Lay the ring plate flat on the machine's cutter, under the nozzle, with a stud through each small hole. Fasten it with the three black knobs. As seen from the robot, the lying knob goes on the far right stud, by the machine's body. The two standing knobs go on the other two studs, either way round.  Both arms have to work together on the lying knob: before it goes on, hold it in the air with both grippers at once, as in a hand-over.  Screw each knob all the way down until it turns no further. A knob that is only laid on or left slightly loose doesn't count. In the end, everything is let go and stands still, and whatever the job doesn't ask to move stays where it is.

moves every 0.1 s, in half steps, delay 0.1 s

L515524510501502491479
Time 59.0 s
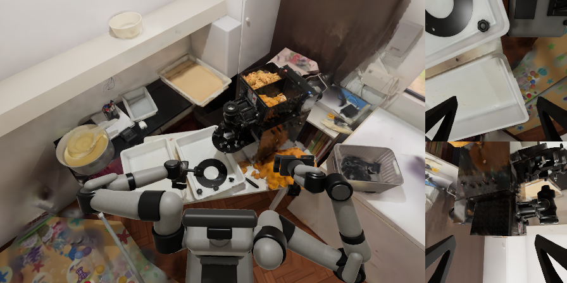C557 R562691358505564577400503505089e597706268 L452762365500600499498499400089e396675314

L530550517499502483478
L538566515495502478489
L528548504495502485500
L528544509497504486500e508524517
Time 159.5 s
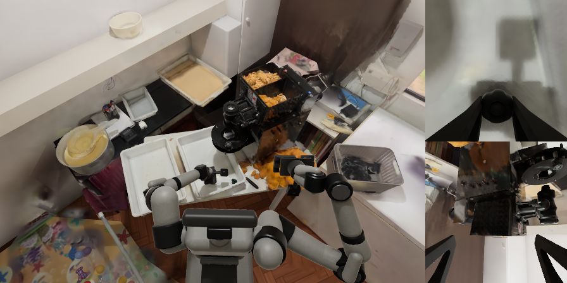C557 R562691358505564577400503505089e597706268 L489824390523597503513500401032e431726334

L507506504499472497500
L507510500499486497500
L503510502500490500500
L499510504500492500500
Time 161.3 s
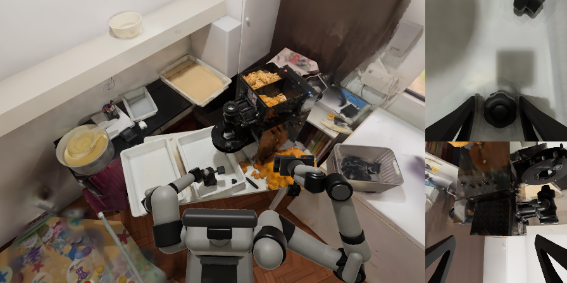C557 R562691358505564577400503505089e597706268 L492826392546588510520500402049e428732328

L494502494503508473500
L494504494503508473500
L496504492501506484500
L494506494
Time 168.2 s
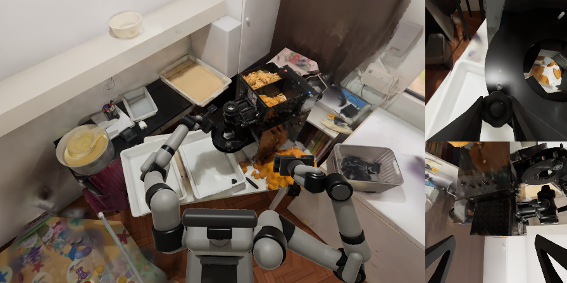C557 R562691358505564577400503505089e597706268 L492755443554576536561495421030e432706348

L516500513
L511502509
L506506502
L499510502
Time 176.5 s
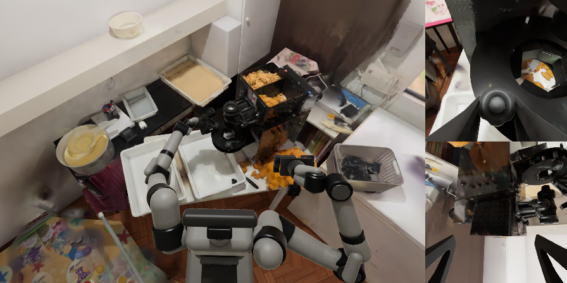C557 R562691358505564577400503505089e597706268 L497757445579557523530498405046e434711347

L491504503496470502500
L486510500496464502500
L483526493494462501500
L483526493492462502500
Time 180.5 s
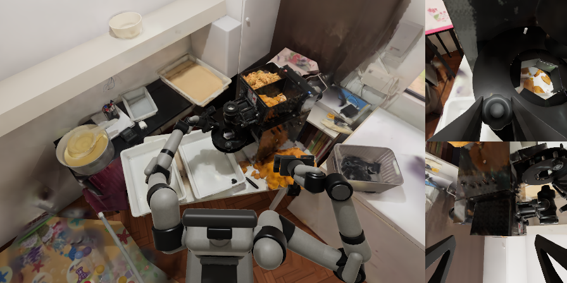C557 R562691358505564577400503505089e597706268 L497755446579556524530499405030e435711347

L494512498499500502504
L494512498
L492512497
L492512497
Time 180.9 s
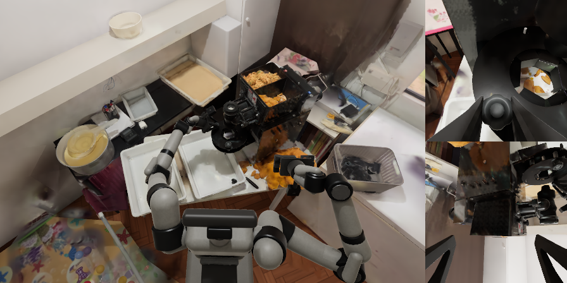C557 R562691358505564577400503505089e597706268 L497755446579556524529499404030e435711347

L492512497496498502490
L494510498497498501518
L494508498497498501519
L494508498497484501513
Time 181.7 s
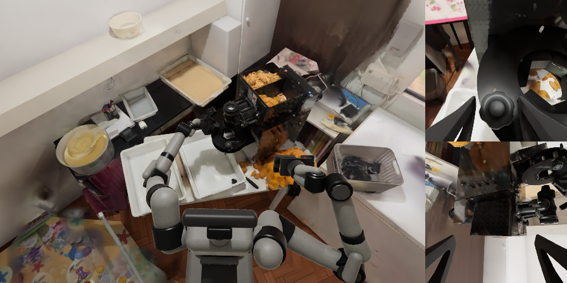C557 R562691358505564577400503505089e597706268 L496757446571558541551498414047e432716344

L498498499497466498500
L497494501498468499500
L501490503499468497500
L506488502499468497500
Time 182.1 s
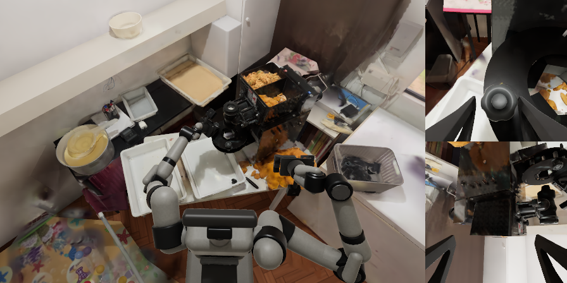C557 R562691358505564577400503505089e597706268 L494759446558560556571497429047e433722341

L507490500498468496500
L506490502499466494500
L506490502501466496500
L511492498499482497483
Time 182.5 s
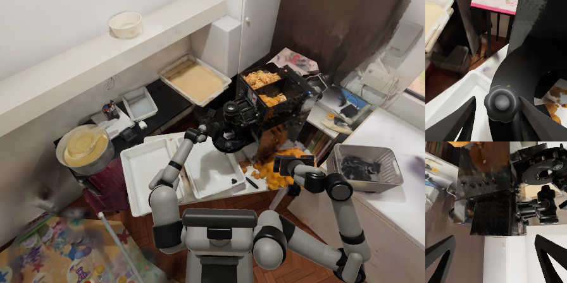C557 R562691358505564577400503505089e597706268 L494759446542560568586497450047e437728339

L510492499501496496483
L502488504502500497485
L501490503501502498489
L502490501501516498490
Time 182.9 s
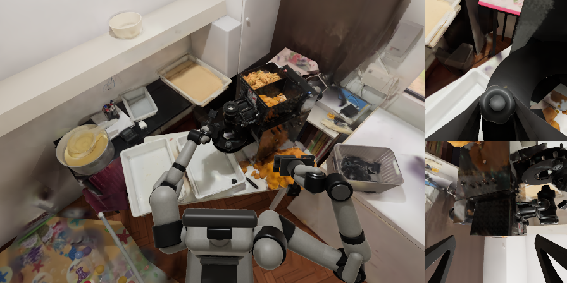C557 R562691358505564577400503505089e597706268 L495759446541560569587496452034e439729338

L503490502502530497490
L501490503504536498490
L502490501503536499490
L499490502503534499490
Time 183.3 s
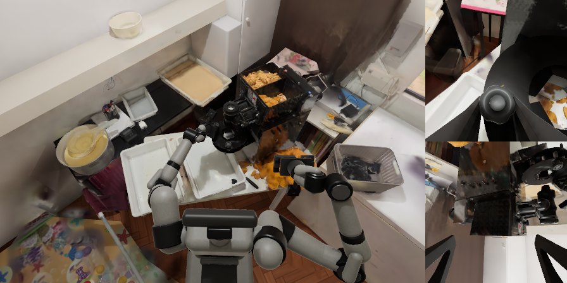C557 R562691358505564577400503505089e597706268 L495759446556559558574495433034e434724340

L502490501503534499490
L502490501504536501490
L502490501504536501490
L504490501503536499490
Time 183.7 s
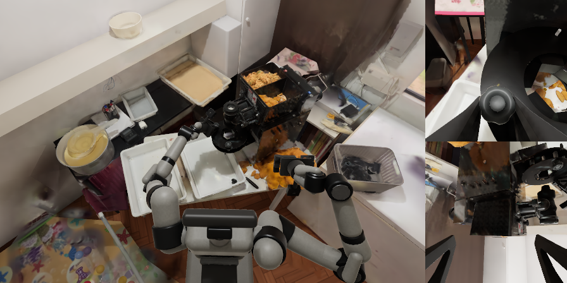C557 R562691358505564577400503505089e597706268 L495759446569558544556496418034e431718343

L506490499503536499490
L503490499503536499490
L504488498503538499490
L503488499503522499490
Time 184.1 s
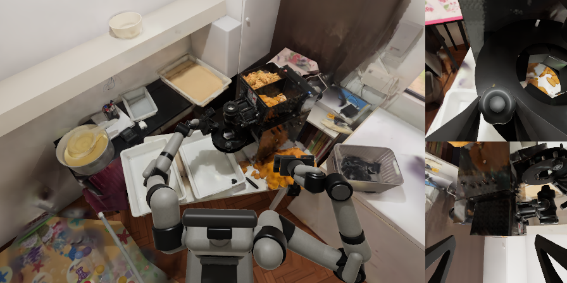C557 R562691358505564577400503505089e597706268 L495759445577558526534497406035e433713346

L504486501501508498490
L506486502
L504488501
L504490501
L504488501
L504490501
L504490501
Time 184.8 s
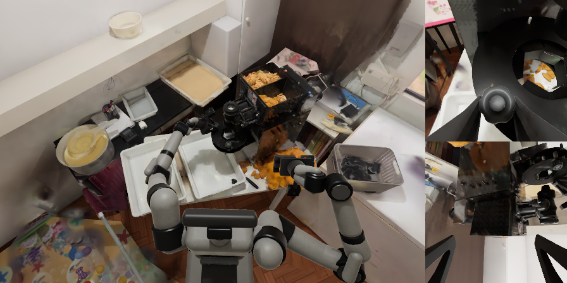C557 R562691358505564577400503505089e597706268 L495759445578558524532497405034e435711347

L504492501
L503494499
L503494499
L502494501
L502494501
L503496499
L503496499
L503496499
L503496499
L503496499
L503494499
L503494499502500501515
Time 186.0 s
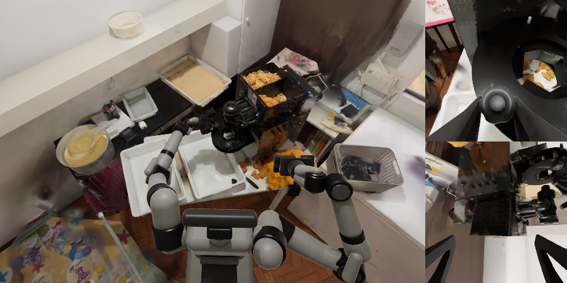C557 R562691358505564577400503505089e597706268 L495759445578558524531497405034e435711347

L503494499500500500515
L501494503501498498510
L492506504
L482494498
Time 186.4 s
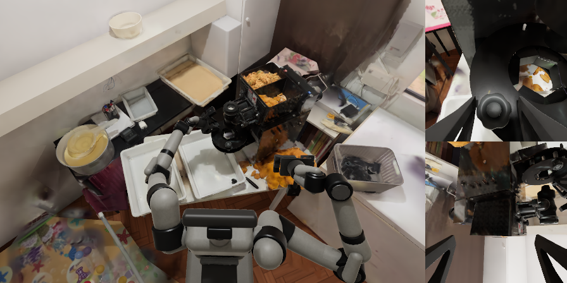C557 R562691358505564577400503505089e597706268 L497757445579557523529498404047e433710347

L473472494
L455466478501500503500
L447474460
L459490471
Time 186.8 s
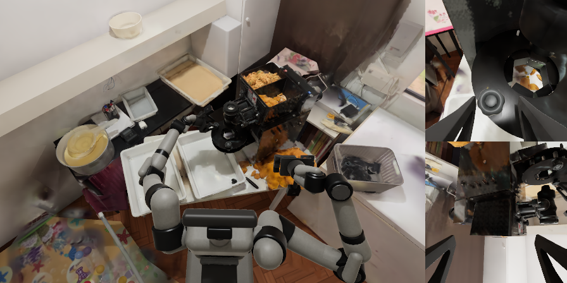C557 R562691358505564577400503505089e597706268 L492748441580556523528499404047e427709344

L475512457497500505493
L490516436494502506493
L495508435497504505500
L492510442498502506500
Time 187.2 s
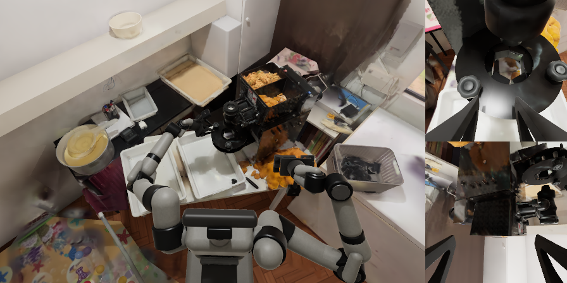C557 R562691358505564577400503505089e597706268 L490747430579558520526499403040e417709338

L502516435498502506500
L512518424497504505500
L503516452
L500514457498500503500
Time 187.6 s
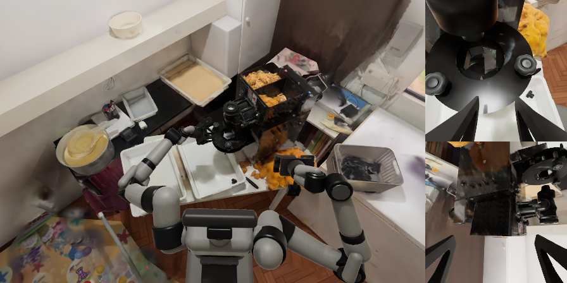C557 R562691358505564577400503505089e597706268 L493749418578560517522499402040e410708332

L507514442499502504500
L515512426499506504500
L505516453
L501516455497500505500
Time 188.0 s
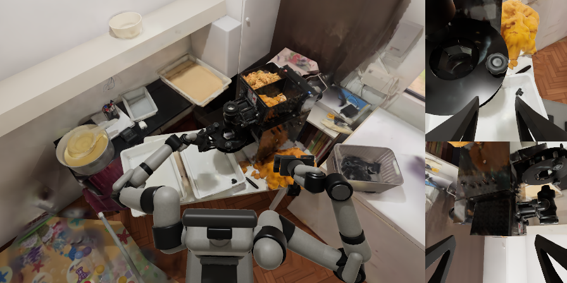C557 R562691358505564577400503505089e597706268 L495749407577562515519500402040e406707328

L507514442497502505500
L516512424498506503500
L516528432498504506500
L517542437497506508500
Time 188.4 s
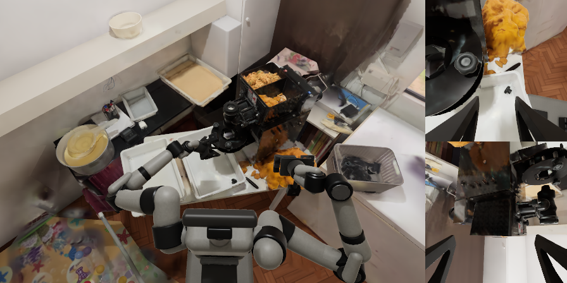C557 R562691358505564577400503505089e597706268 L498751395576564512516500401040e403706325

L515534455498504506500
L518542473500512512500
L523558479502524518500
L520542487501518513500
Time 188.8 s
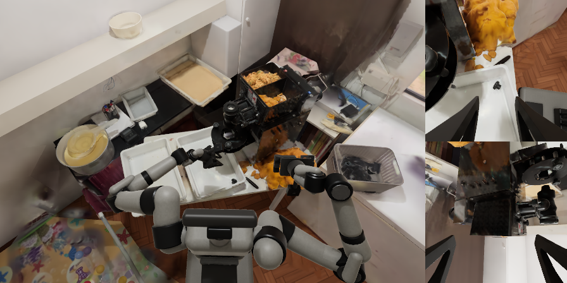C557 R562691358505564577400503505089e597706268 L502762387571571504506499400040e405708325

L523536501505516511500
L525550509506520513500
L528558504503520514500
L532554502504522512500
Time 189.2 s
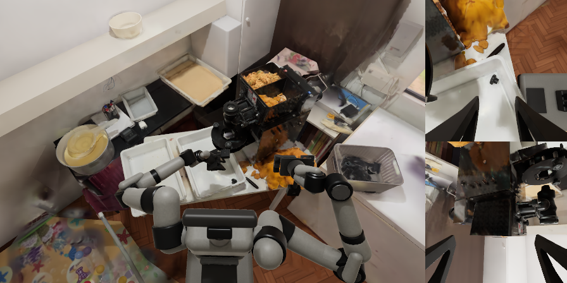C557 R562691358505564577400503505089e597706268 L507772386564577496493501400040e412712330

L532556509506522513500
L529554510503520514500
L533554505503522514500
L532556509506524513500
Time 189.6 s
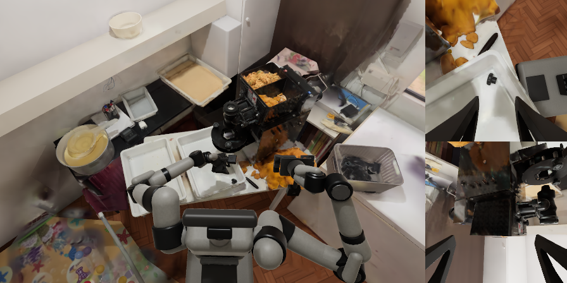C557 R562691358505564577400503505089e597706268 L512784388555583489478502403040e421715336

L531554508504520512500
L528558504503520514500
L528562504505524515500
L527554503503522514500
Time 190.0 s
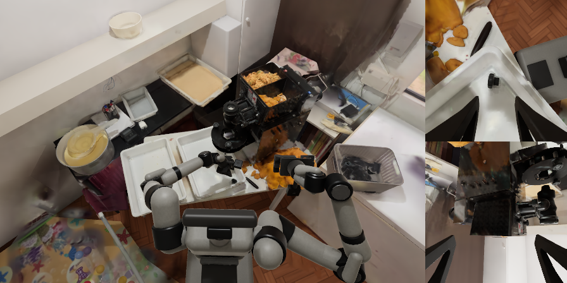C557 R562691358505564577400503505089e597706268 L517797389543589483463501407040e432718340

L522552503502514508500
L517550504503508502500
L510550499
L506534494
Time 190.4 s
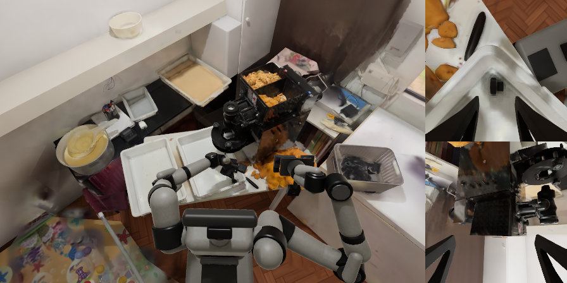C557 R562691358505564577400503505089e597706268 L520807389538590481455500411040e441721342

L501526498500500500500
L503524502502502501500
L503526502
L504524498
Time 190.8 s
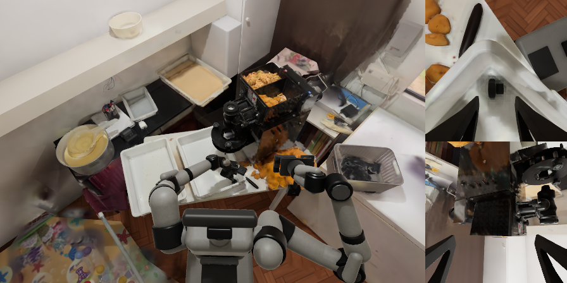C557 R562691358505564577400503505089e597706268 L519812389537591481455499411040e444723342

L504520498
L503516499503502499500
L501516498
L501514498
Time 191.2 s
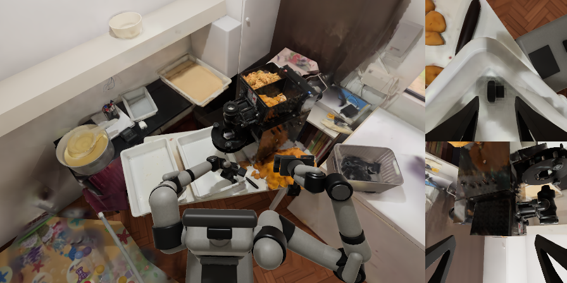C557 R562691358505564577400503505089e597706268 L520814389536591481453500411040e446724342

L501516498
L500514500
L501510498
L501506498
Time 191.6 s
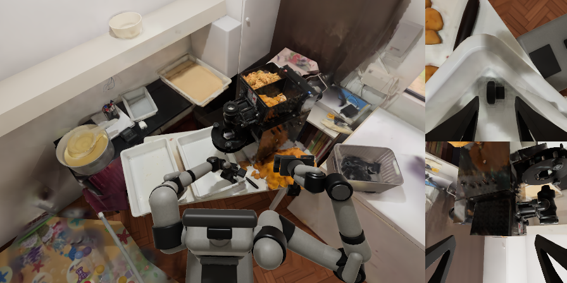C557 R562691358505564577400503505089e597706268 L520816389536591481454500411040e447724342

L501504498
L500504500
hold
hold
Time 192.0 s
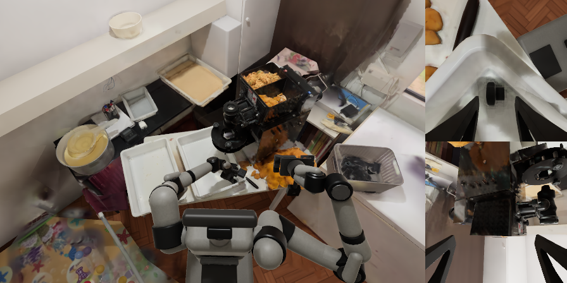C557 R562691358505564577400503505089e597706268 L520817389537591481454500411040e448725341

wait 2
L502516501499498502500
L502530504
L504532498498498499500
L507518497
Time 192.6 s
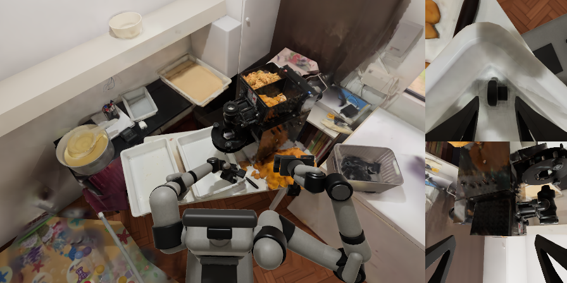C557 R562691358505564577400503505089e597706268 L519821389537591481455500411040e451726341

L506512499
L503512502
L501514498
L502510497
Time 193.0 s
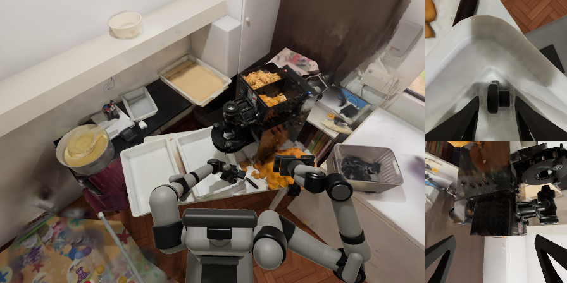C557 R562691358505564577400503505089e597706268 L520824389537591481455500411040e454727341

L501508498
L502508501
L500510500
L501512498
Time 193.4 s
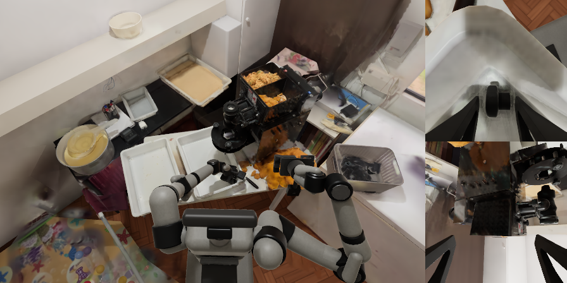C557 R562691358505564577400503505089e597706268 L520826389537591481455500411040e456727341

L503510499
L504504498
L504500498
hold
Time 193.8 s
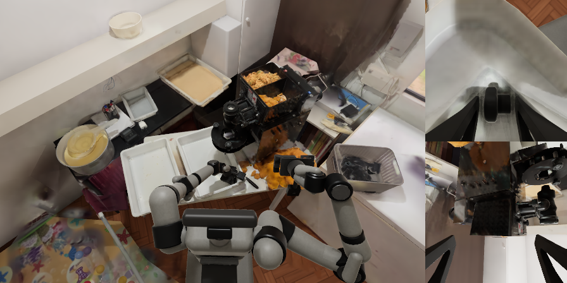C557 R562691358505564577400503505089e597706268 L520827389537591481455500411040e457727341

hold
L500500500500498500494
L500498500500498500494
L502498501500500500488
L497502501499500502488
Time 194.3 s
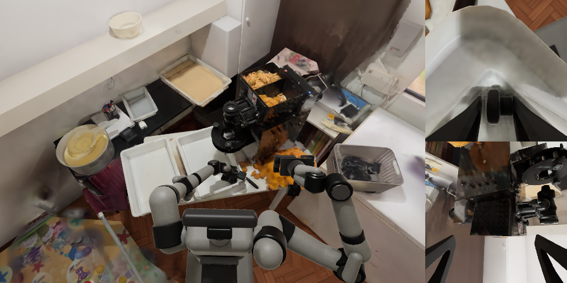C557 R562691358505564577400503505089e597706268 L521827389538591482455501411030e457727341

L496502499499500502488
L499500502502500501488
L499498502502500501494
L502498501500500500494
